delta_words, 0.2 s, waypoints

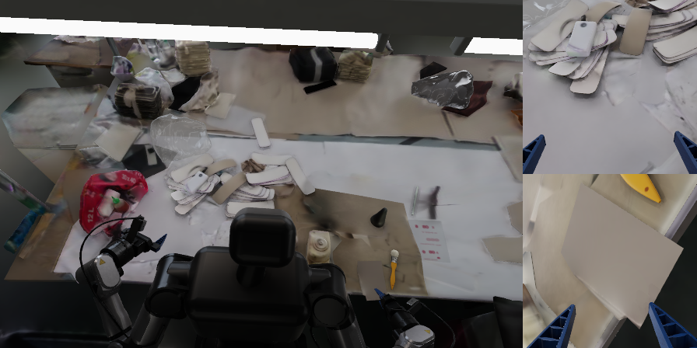R 515 1301 256, -9 70 70, 40 67 -62, 60. L -423 1103 466, 34 57 75, 91 1 -42, 101. Camera 1362, 1 83 56, 100 -1 0

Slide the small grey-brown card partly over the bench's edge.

R right 4 down 6 away 106 tipnear 15 ccw 35 tipright 22 open 1
